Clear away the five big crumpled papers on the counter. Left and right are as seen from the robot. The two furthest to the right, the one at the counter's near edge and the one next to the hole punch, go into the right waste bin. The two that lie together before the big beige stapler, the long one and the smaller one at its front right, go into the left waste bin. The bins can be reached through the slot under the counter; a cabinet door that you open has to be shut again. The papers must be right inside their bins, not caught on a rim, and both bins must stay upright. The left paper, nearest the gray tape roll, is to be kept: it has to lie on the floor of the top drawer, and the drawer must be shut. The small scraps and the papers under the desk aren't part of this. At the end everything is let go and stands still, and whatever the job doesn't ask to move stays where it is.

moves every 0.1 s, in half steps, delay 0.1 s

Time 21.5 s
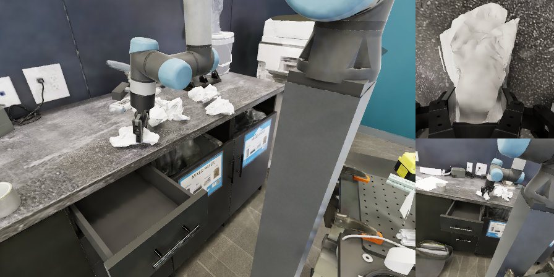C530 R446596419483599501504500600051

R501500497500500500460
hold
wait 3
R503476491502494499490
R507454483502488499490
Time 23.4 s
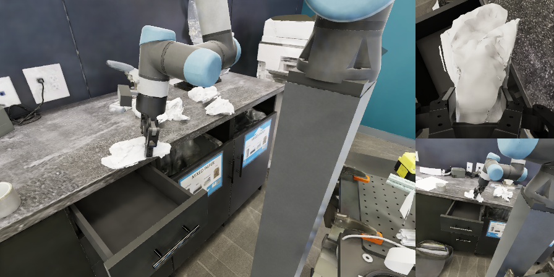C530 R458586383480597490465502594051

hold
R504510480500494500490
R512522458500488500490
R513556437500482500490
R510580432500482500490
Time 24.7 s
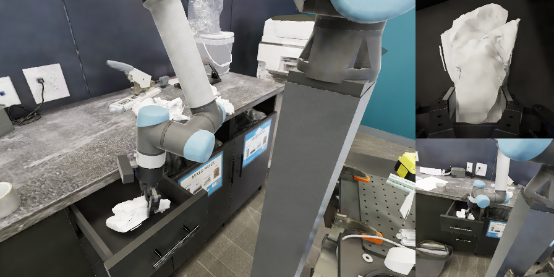C530 R456632370484598492456500590051

R501524502
R501510502
hold
hold
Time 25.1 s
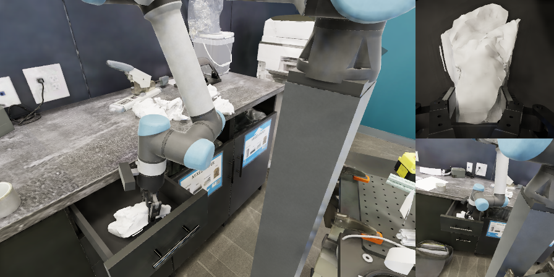C530 R456635369484598492456500590051

hold
R499500503502500499524
R498500501502500499524
R498500501502500499524
R498500501500500500519
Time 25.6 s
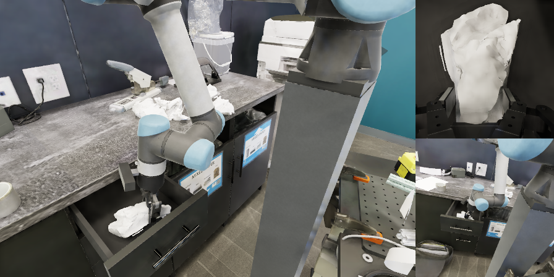C530 R456635370485599493456500590069

R498500501500500500506
hold
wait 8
R500478500
R500458500
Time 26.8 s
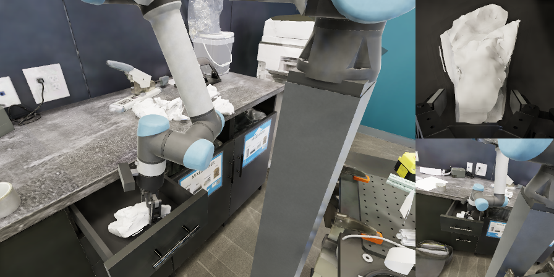C530 R456634370485599493456500590075

R503426497499506503500
R508410493499510503500
R515394487497518505500
R518390484498524507500
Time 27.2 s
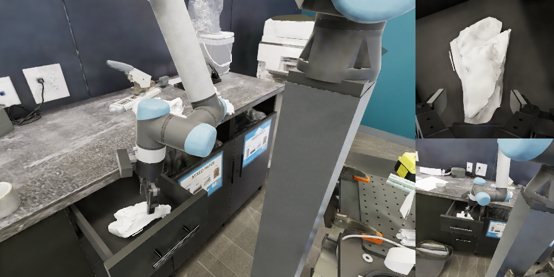C530 R457621369483598493460500592075

R521404481497528509500
R519418479497528509500
R515446482498522507500
R512460486497518505500
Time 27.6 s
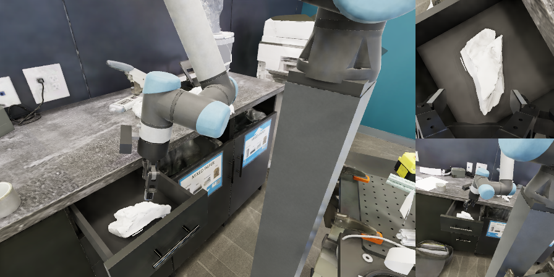C530 R460605366477597495476500597075

R508482493499508503500
R505492496
hold
hold
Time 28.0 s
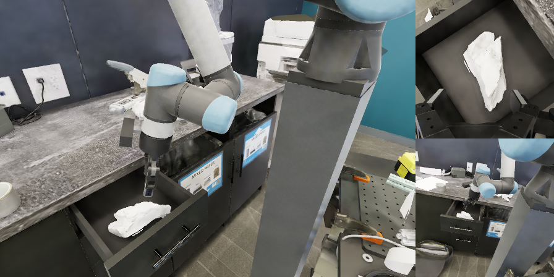C530 R461601365475597495481500598075

R505502482501510504500
R507506464501520508500
R518508431500536515500
R526508410502544518500
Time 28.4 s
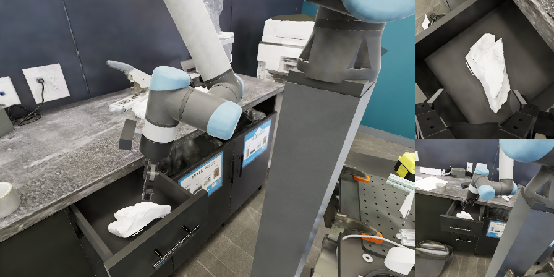C530 R461601359469595499492499600075

R537506392503552524500
R543506390505554528500
R550516406507554529500
R552526425508552531500
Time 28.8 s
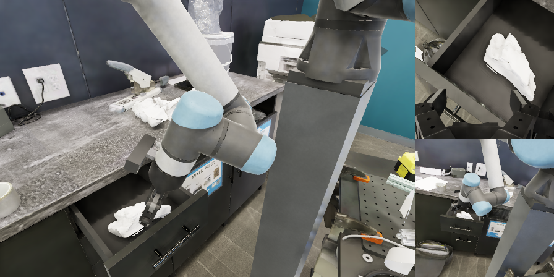C530 R467602342457590512522497598075

R553546456512550532500
R555558474513548534500
R549568501516544531500
R544570513515540529500
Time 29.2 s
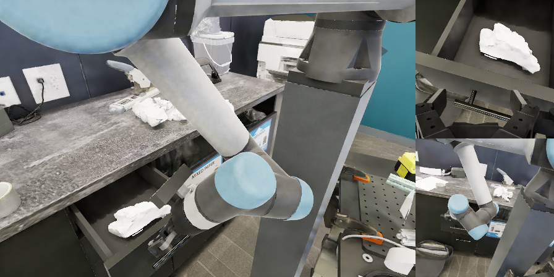C530 R477611334446576536554499584075

R526566529516534522500
R514560538514528519500
R491540543509516510500
R480524542506508505500
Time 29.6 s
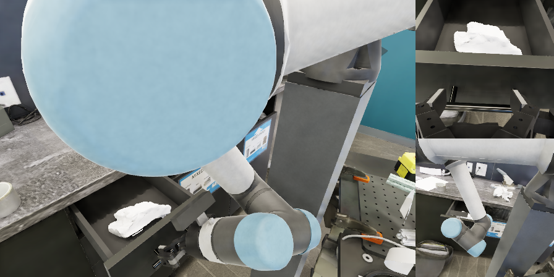C530 R479621340445565552569500572075

R469510541
R467506540
R452504553
R437504566
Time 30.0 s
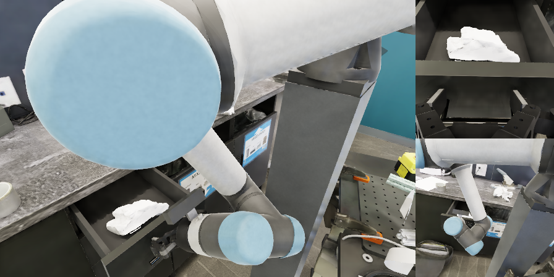C530 R472622347445564553570500572075

R424504579
R421504582
R419504582
R417502583
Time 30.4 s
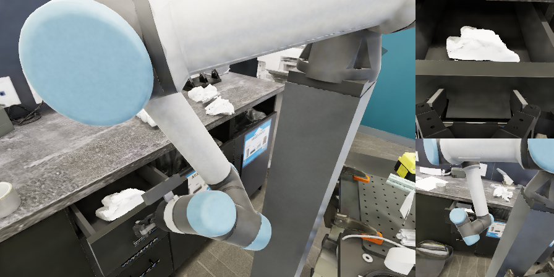C530 R458622361445565553570499572075

R417500581
R417500583
R427500574
R435500565
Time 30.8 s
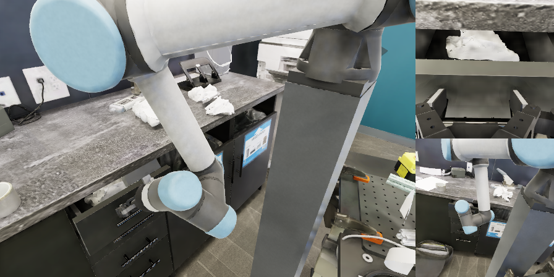C530 R443623376446565553570499572075

R452500547
R463500535
R478500522
R484500516
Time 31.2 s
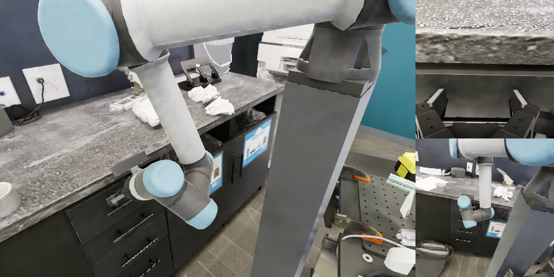C530 R436623382446565554570499572075

R489500512
R490500509
R488498510
R488498510
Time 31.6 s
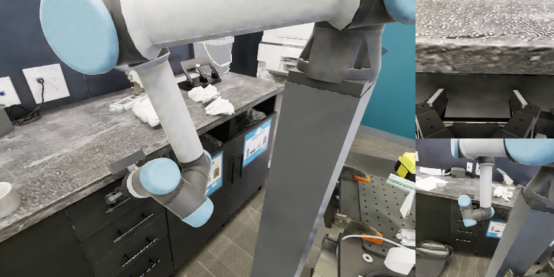C530 R435623384446565553570499572075

R492498509
R495500506
R497500503
R497500503
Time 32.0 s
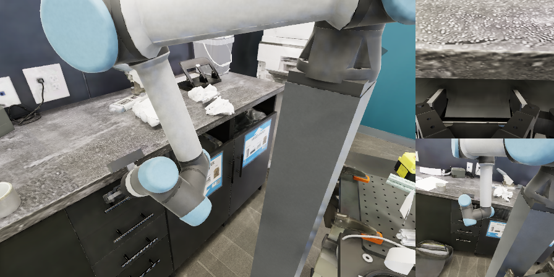C530 R434623384446565553570499572075

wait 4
R514492491
R528486483
R553464489501500502506
R564450503499500503506
R573436525498502501508
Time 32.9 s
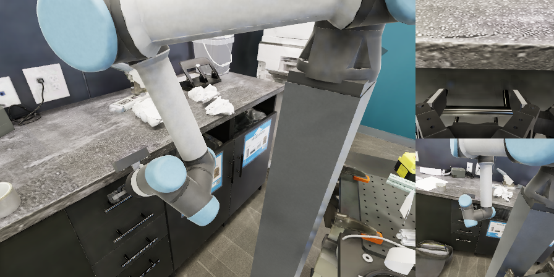C530 R442617383445564553570500572080

R569436539
R566434557498506501500
R562434564499506503500
R554432577501510502500
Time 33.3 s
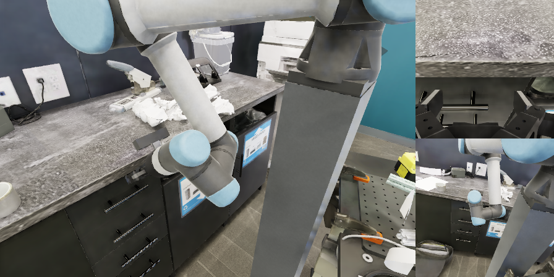C530 R454605391446565554572502570083

R546434586502510499500
R532436599502514499500
R523440606502516499500
R510442618503518501500
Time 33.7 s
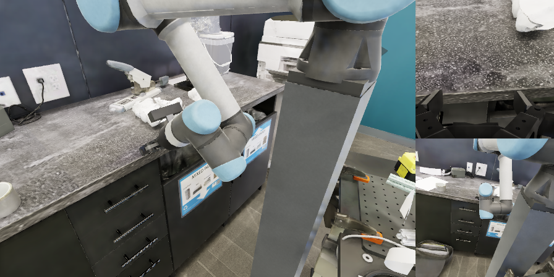C530 R461594408451564559577501564083

R507442628504520501500
R504448618504518501500
R505454601504514501500
R505470568502508499500
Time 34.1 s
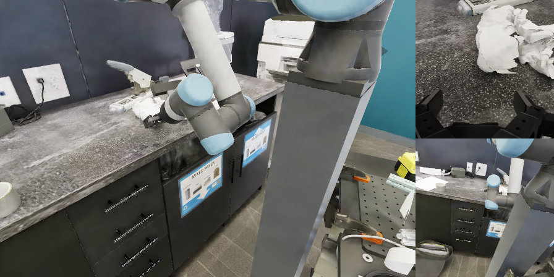C530 R462585427457562565583500555083

R505478549500506500500
R505490522
R504496511
hold
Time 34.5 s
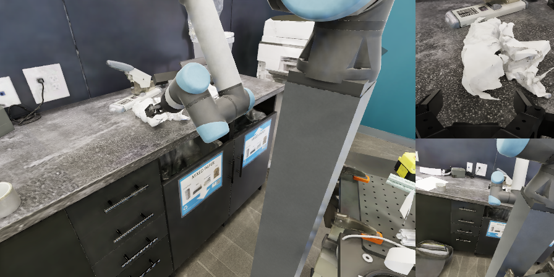C530 R462581435459562567585500552083

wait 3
R495514510508500504500
R488528521516500510500
R478548536521500512500
R473556546521500512500
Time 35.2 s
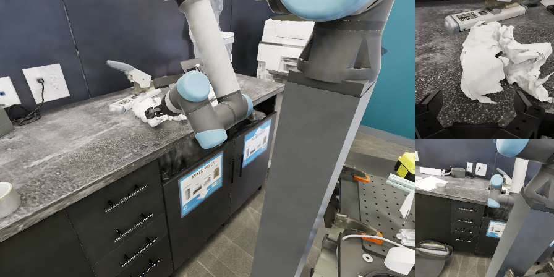C530 R460585439456554571585500552083

R475554546515500508500
R479544538510500505500
R486530528503500501460
R486524523501500502460
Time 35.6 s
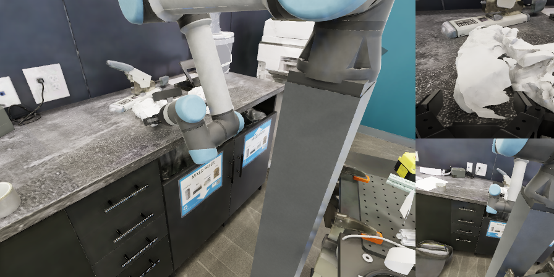C530 R456593447454547575585500553082

R495514512500500500460
R499508503500500500460
R501504497499500498460
R501504497500500500460
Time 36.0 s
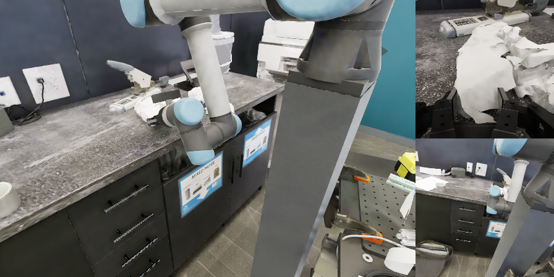C530 R455594448454547575585500553043

R502504499500500500460
R502502499500500500460
hold
hold
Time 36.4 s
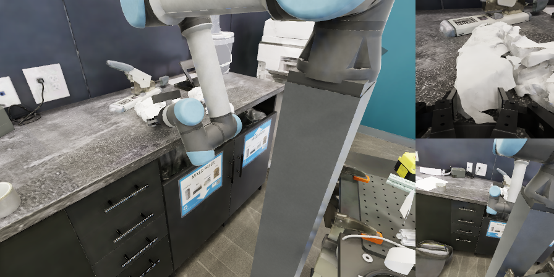C530 R455595448454547575585500553043

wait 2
R500486485508502504490
R501470470513502508490
R504442448516508510490
R507424437513512506490
R511422436506518500490
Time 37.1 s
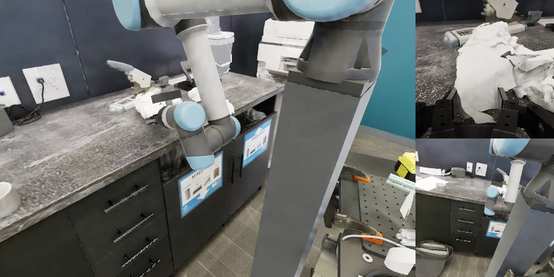C530 R456586441455539581587499549043

R514430445501518497490
R513450462497516497490
R510462472496512499490
R504482486497506499490
